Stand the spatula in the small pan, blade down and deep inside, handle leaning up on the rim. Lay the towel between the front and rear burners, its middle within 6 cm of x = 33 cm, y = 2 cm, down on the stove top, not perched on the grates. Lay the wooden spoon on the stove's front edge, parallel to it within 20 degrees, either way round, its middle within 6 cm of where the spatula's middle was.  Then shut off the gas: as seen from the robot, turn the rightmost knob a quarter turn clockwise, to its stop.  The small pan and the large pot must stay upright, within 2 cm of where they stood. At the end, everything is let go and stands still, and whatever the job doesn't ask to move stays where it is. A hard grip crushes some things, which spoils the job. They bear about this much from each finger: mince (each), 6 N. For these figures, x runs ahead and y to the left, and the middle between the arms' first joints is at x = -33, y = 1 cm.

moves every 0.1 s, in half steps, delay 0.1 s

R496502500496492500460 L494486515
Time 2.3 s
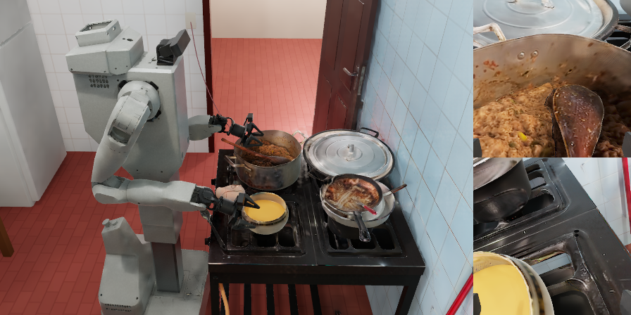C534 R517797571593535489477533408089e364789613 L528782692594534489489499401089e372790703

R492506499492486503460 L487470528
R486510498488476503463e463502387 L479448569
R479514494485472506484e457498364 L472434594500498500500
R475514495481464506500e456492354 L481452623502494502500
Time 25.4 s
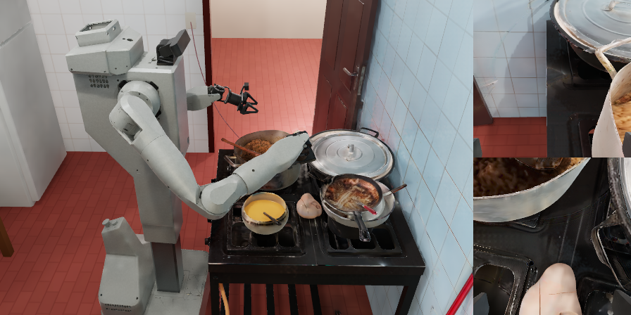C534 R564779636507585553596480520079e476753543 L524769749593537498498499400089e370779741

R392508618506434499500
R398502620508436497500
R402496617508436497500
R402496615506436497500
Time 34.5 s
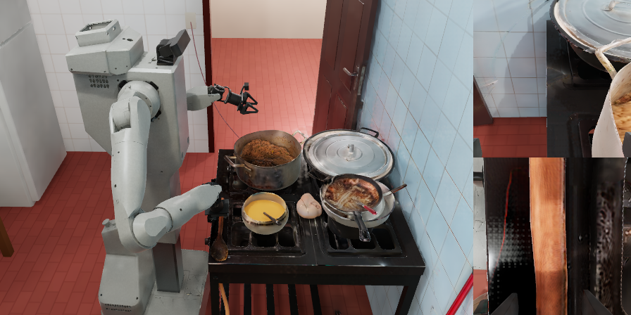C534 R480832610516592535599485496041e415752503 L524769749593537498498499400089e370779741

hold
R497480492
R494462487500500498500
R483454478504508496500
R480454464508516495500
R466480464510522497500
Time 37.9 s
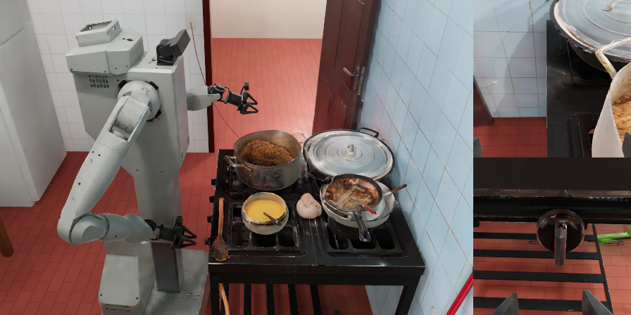C534 R452856599595532501501501400041e354767531 L524769749593537498498499400089e370779741

R502498498
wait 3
R508500499
R514500498
R524498497500502498500e481508528
R528498497500504496500e472512539
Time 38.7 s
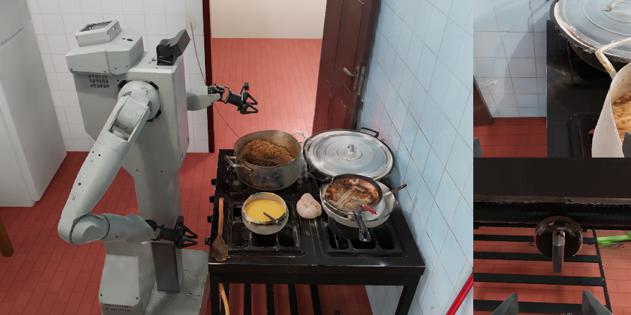C534 R455855598595530501501500400041e354767532 L524769749593537498498499400089e370779741

R522502502502508498500
R512508519
R519506508502502500500
R524502501502504498500e484514538
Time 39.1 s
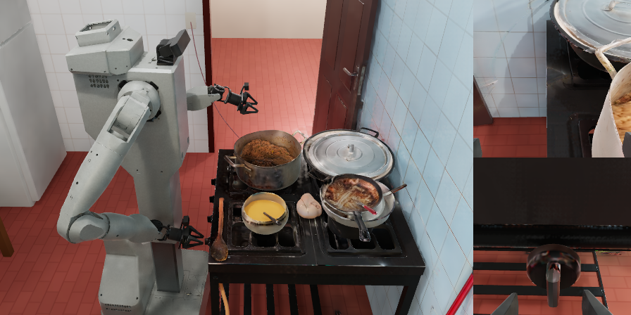C534 R461855598596528499499501400041e352769537 L524769749593537498498499400089e370779741

R528500497e480514540
R515504504
R505504510
R503500506
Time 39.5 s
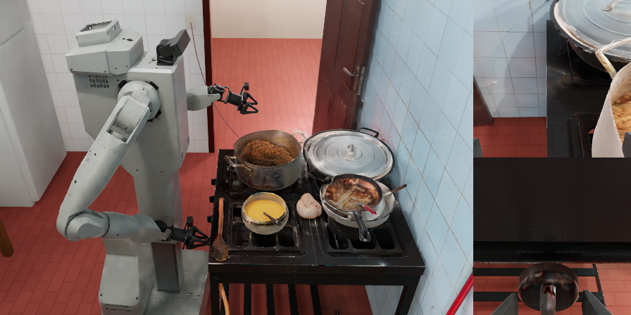C534 R465855597596527498497501400041e350771541 L524769749593537498498499400089e370779741

hold
hold
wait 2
R498502500500502500469
R500502500500502500469
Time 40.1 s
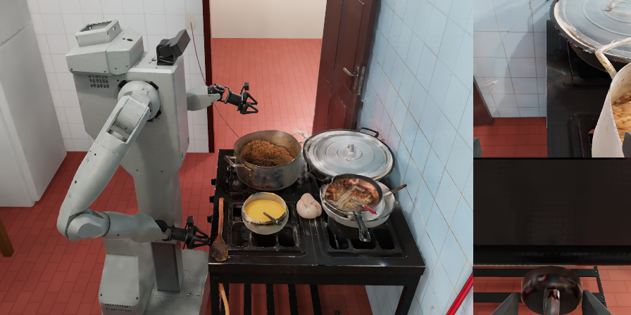C534 R465855597596527497497501400036e350771541 L524769749593537498498499400089e370779741

R500502502500500500479
R504498500
R504498502
R504498502
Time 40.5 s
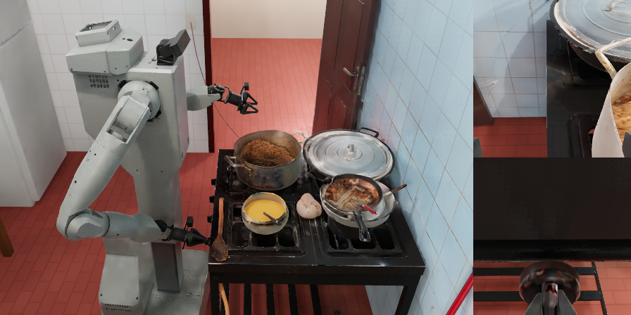C534 R465855597596527496496501400010e350771541 L524769749593537498498499400089e370779741

R504498502
R504500502514500498500
R502500502530500499500
R500500502550498499500
R500502502564496497500
R502500502564496495500e505494487
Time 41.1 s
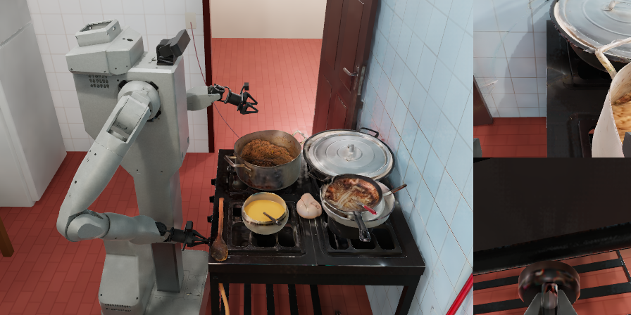C534 R465856597596527503495530405010e351771540 L524769749593537498498499400089e370779741

R502500498560500497500e494498503
R498502502562502499500
R498502502564502499500
R498502502570500498500e476508537
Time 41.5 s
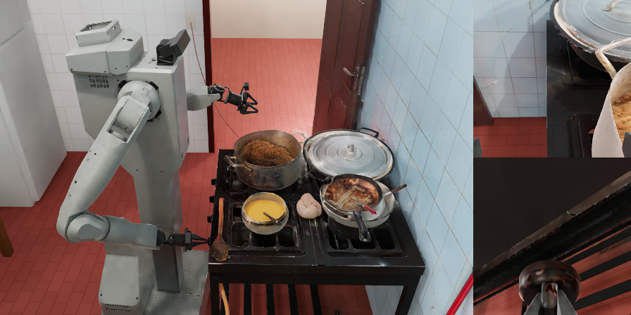C534 R465856598597521514496566425010e351770538 L524769749593537498498499400089e370779741

R500500500576500498500e467512552
R496502504592502498500e469518564
R497498506602504499500e481524564
R497498506594504498500e490524555
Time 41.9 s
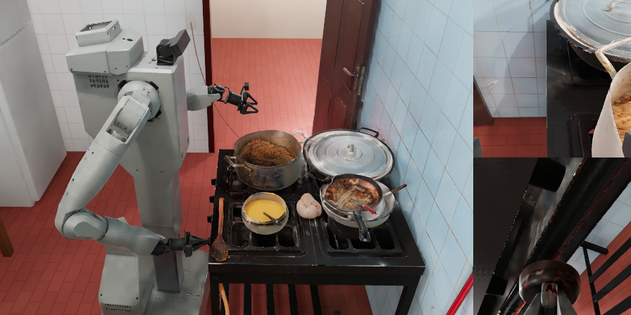C534 R465856598597510523498594467010e348772544 L524769749593537498498499400089e370779741

R498498504578504497500
R499496508548502497500
R499496506528498497500
R499496506500498500500
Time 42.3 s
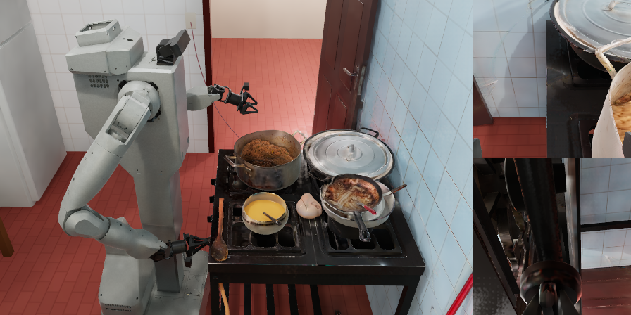C534 R465856598597497522500599513012e348776552 L524769749593537498498499400089e370779741

R499498506478498500500
R499498506482500502500
R499498506e492498505
R499498506
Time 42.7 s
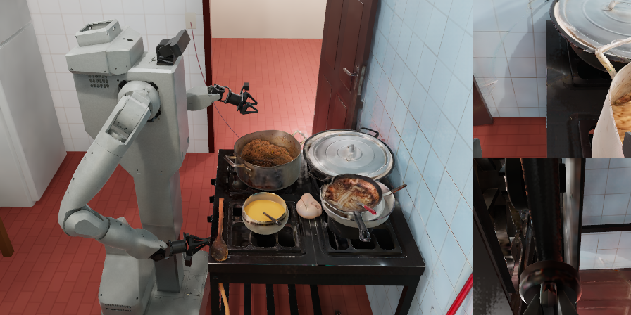C534 R465856598597499522500600506011e348775552 L524769749593537498498499400089e370779741

R498498504
R499496506
R499496506
R498498504
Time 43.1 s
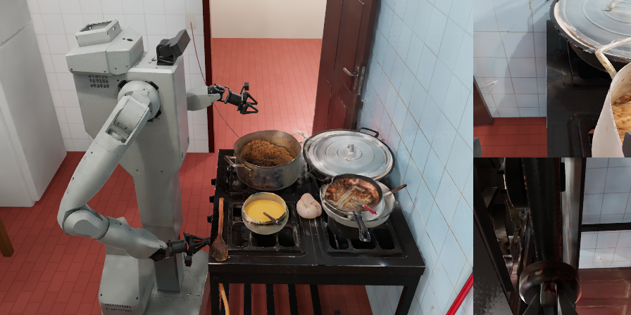C534 R465856598597500523499600506011e347775552 L524769749593537498498499400089e370779741

R498498502
R498498504
R498498504
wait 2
R498498502500498498526
R498498502500498498526
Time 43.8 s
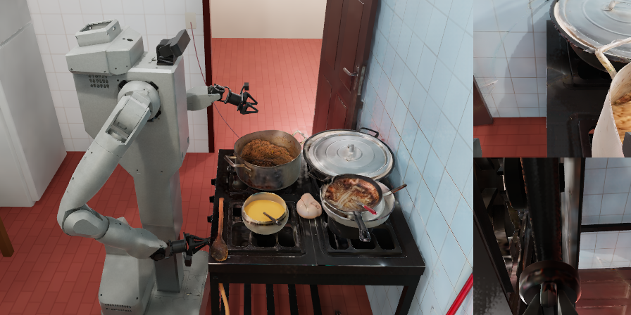C534 R465856598597499522500600506016e347775552 L524769749593537498498499400089e370779741

R500506498498500502516
R502514496497500506500
R502514498497500506500
R500512496
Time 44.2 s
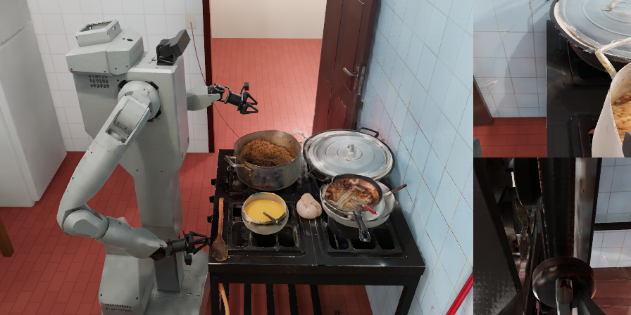C534 R465854599597497523501600507035e347775552 L524769749593537498498499400089e370779741

R499506494
R484500498
R466494500500498500500
R442490502
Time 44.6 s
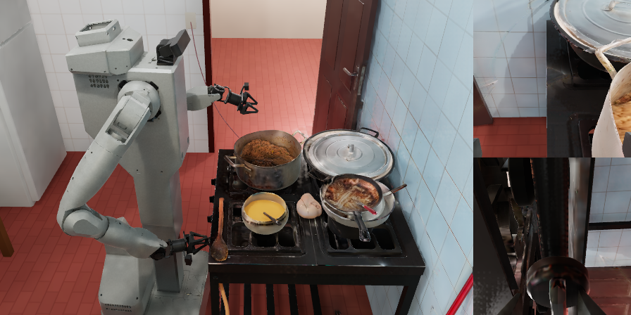C534 R465854599597498523500600506036e346774552 L524769749593537498498499400089e370779741

R424492500
R432498499
R450498499
R474498499
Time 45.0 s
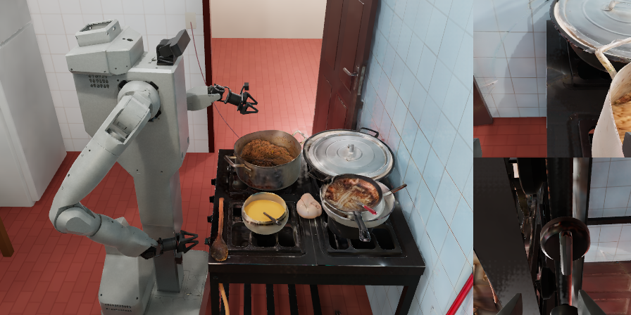C534 R453853600597499524499600507036e341770551 L524769749593537498498499400089e370779741

R492496497
R498496496
R496496496
R496496496
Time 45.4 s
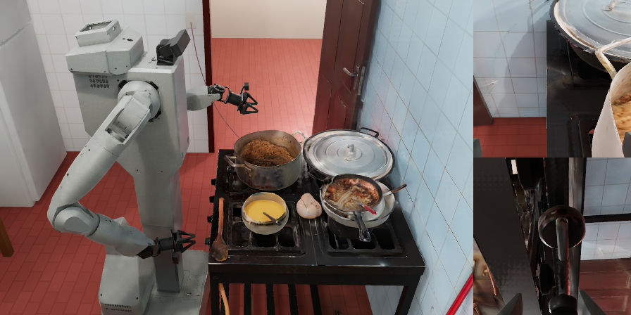C534 R451853600597499524499600507036e340769550 L524769749593537498498499400089e370779741

R496498498
hold
hold
hold
